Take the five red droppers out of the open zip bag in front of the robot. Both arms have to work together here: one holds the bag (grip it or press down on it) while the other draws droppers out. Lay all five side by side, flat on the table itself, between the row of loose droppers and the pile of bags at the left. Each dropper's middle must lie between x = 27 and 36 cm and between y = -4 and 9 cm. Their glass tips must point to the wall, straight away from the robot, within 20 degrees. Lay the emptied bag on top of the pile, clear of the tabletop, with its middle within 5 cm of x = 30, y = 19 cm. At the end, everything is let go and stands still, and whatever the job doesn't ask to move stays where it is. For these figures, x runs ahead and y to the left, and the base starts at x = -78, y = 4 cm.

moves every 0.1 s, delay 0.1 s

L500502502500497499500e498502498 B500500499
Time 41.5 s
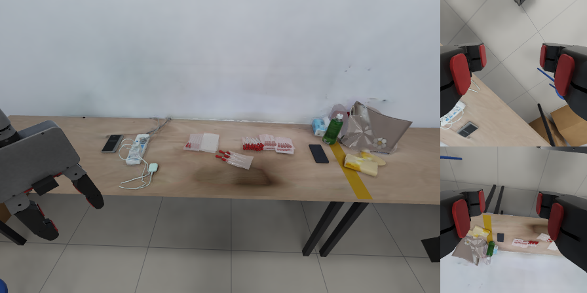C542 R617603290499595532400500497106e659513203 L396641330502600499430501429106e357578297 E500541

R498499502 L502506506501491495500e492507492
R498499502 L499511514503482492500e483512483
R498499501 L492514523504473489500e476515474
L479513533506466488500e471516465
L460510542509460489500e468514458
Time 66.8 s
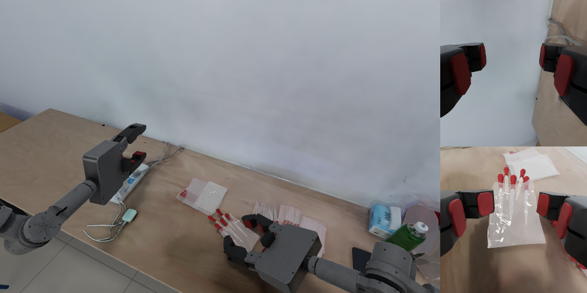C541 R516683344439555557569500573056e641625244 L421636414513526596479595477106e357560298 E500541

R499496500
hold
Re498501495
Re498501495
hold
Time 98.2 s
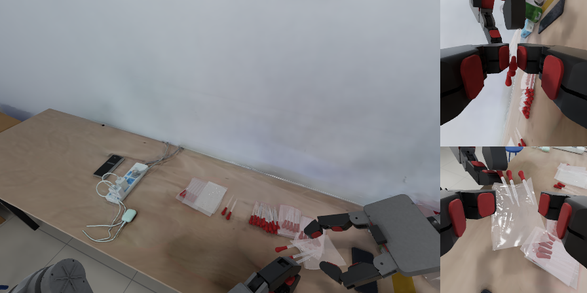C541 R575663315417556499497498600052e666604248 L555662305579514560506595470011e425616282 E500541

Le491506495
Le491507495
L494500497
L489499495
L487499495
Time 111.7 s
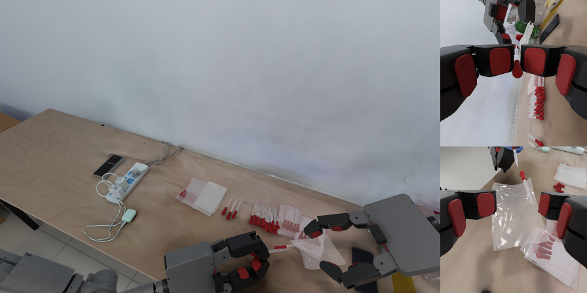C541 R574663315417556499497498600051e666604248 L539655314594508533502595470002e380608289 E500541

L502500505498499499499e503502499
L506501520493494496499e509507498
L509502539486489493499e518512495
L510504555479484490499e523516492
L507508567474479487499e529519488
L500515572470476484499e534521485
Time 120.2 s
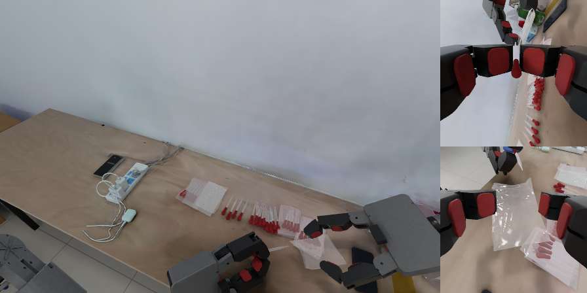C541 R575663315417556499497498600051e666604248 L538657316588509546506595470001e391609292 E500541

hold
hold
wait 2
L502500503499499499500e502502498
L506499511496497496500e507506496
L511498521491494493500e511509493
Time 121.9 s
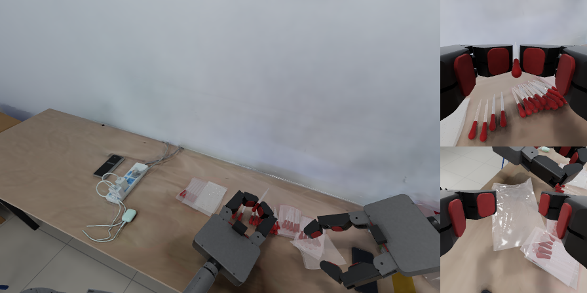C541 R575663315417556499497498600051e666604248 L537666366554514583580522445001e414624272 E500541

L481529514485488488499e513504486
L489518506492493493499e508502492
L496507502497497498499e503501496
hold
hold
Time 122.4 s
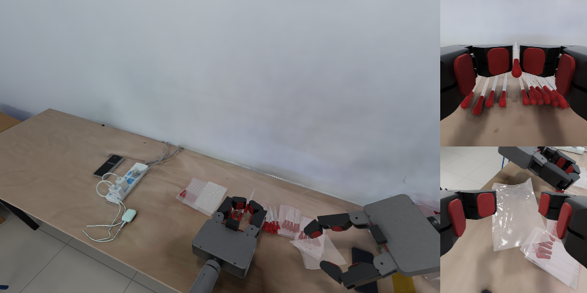C541 R575663315417556499497498600051e666604248 L530677372543522587590500456001e420626266 E500541

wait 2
L500505499
L500511499
L501513499
L502513499
L502512499
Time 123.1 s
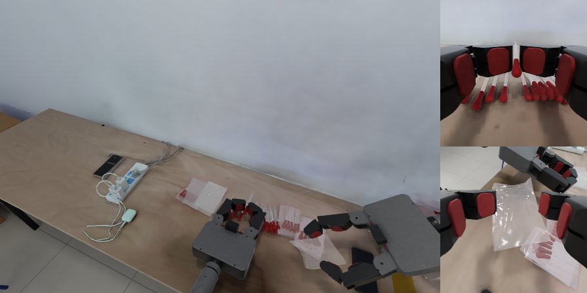C541 R575663315417556499497498600051e666604248 L530681372543523588590500456001e422626265 E500541

L502512499
L501513499
L501513499
L501513499
L502511498
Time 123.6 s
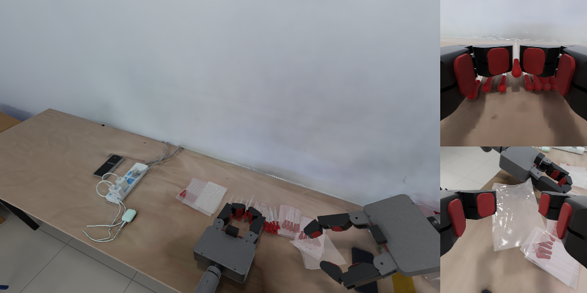C541 R575663315417556499497498600051e666604248 L530689372543523588590500456001e428625263 E500541

L502505499500501500529
L501500499500501500529
L500498499500500500527
L500497500
L500493500
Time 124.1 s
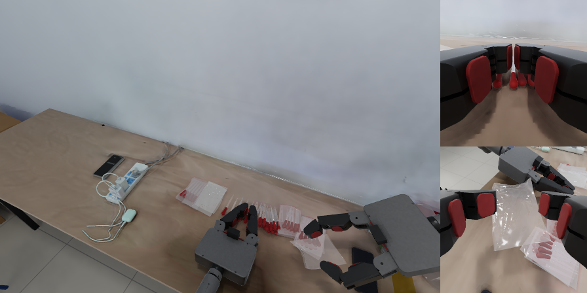C541 R575663315417556499497498600051e666604248 L532690371544522587589500455028e429625262 E500541

L500489500
L499488501e491499510
L499487501e491498511
L495487500500500500540
L492489498500500500540
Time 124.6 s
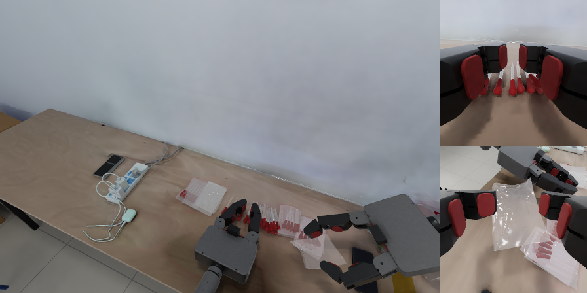C541 R575663315417556499497498600051e666604248 L532684370544523587589499455046e425625266 E500541

L491489499500500500540
L493491499500500500534
L496496500500499500514
hold
hold
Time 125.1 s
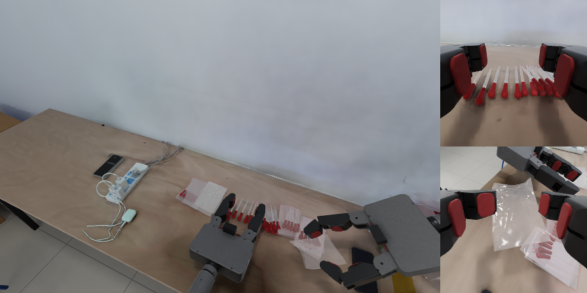C541 R575663315417556499497498600051e666604248 L528680370544523587589500455106e418626267 E500541

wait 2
L500500495e497501499
L500499482501502501500e492503496
L499497467502504503500e485506492
L495496453502504504500e481508488
L490494444502503505500e478509484
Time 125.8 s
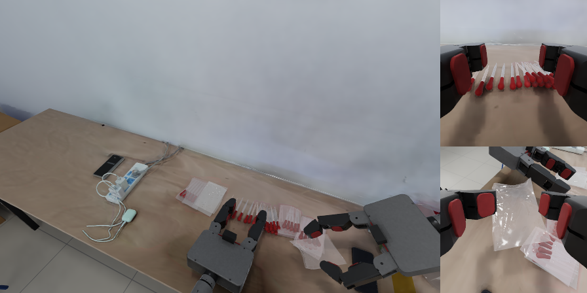C541 R575663315417556499497498600051e666604248 L528679357546522586588504452106e413628263 E500541

L485492439501503505500e475509481
L479491439500503505500e472508480
L474490442499502505500e473507480
L471491450498500505500e476505481
L472492459497500504500e480503483
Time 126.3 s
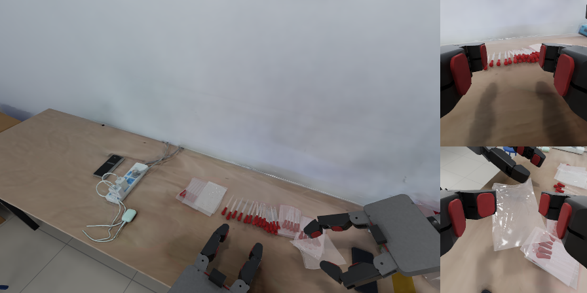C541 R575663315417556499497498600051e666604248 L518674329548526584585511448106e402632255 E500541

L477495470497500503500e483502487
L485497484e491501492
L495499494e497500497
hold
hold
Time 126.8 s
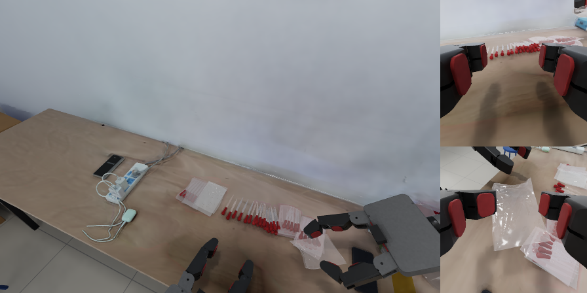C541 R575663315417556499497498600051e666605249 L510673317547531583584513448106e395633250 E500541

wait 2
R495501505499501501490e498502504
R480503518499503503490e492507512
R460506534499505506490e483512522
R441510549498506507490e474515532
R426513558498507507490e466516541
R416515563498508506490e458514545
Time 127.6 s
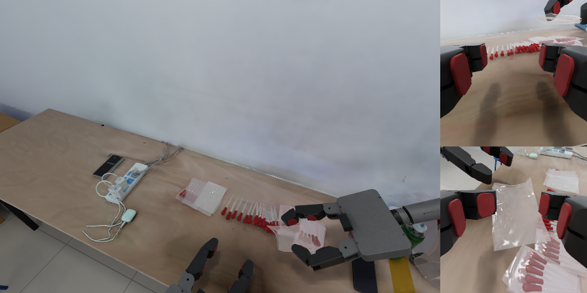C541 R555667331413549504505501600051e657609259 L510673317547531583584513448106e395633250 E500541

R410518565498508504490e451510549
R407519564500508501490e445504550
R410518561501507498490e442497547
R417516556503507495490e440491543
R427511552506507493490e444487535
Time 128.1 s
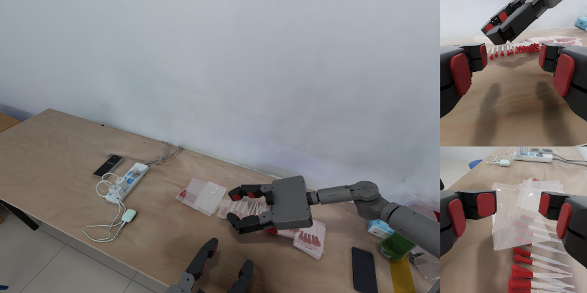C541 R508678364414548517520502598051e630612283 L510673317547531583584513448106e395633250 E500541

R439505547508506493490e448485528
R453500540508505494490e456484521
R467496531507503496490e467487515
R481496518504502497490e480492508
R492497506e493497503
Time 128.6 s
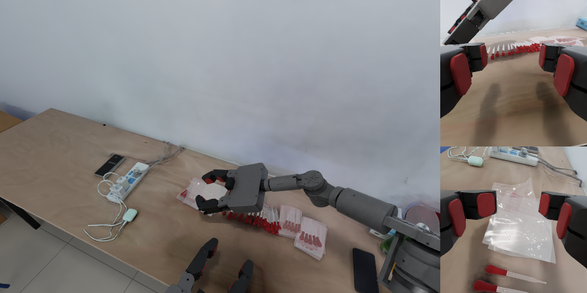C541 R482680385421553530528488595051e608606295 L510673317547531583584513448106e395633250 E500541

hold
hold
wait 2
R500506500
R500512500
R501512501
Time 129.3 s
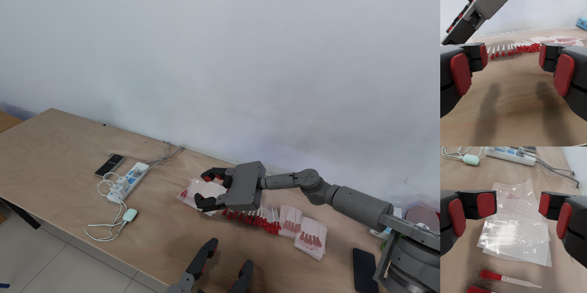C541 R481681387422554532529486595051e605605296 L510673317547531583584513448106e395633250 E500541

R499509499
R499506499
R499501500500500501540
R500497500500500500540
R500495500500500500540
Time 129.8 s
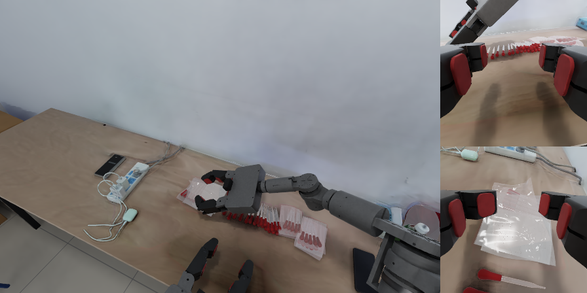C541 R481684387422553532529486595069e602607295 L510673317547531583584513448106e395633250 E500541

R500496500500500500523
R500493500500500500533
R500491500500500500506
R502488500
R504487499
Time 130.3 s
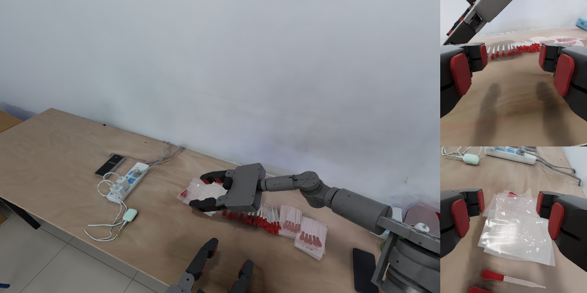C541 R481681386421553531529488595106e605606296 L510673317547531583584513448106e395633250 E500541

R505487499
R504487499
R504487499
R504487499
R504487500
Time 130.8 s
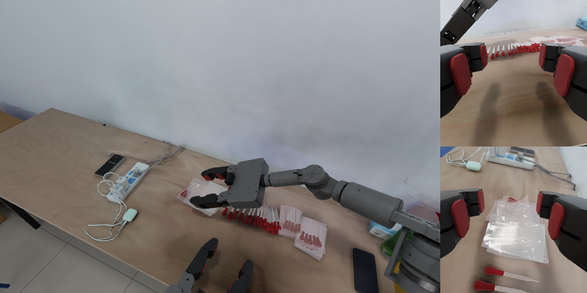C541 R483674385422553531529488595106e612603297 L510673317547531583584513448106e395633250 E500541

R504487500
R503492500
R501497500
hold
hold
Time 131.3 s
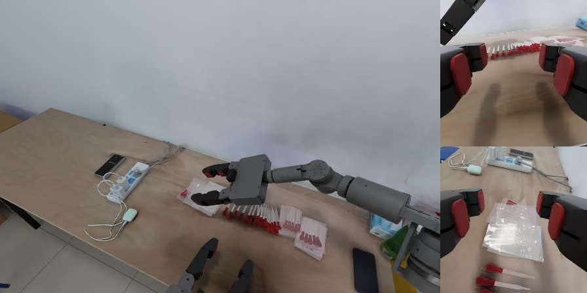C541 R484670385422554531529487595106e615601298 L510673317547531583584513448106e395633250 E500541

hold
hold
hold
hold
hold
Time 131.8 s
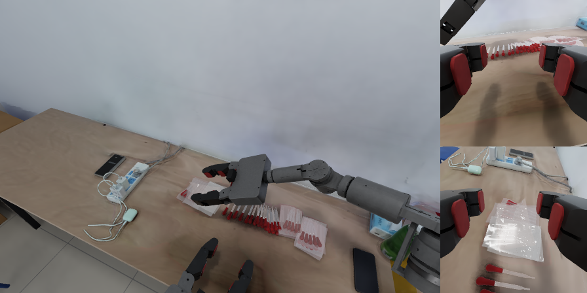C541 R484670385422554531529487595106e615601298 L510673317547531583584513448106e395633250 E500541

hold
hold
hold
hold
hold
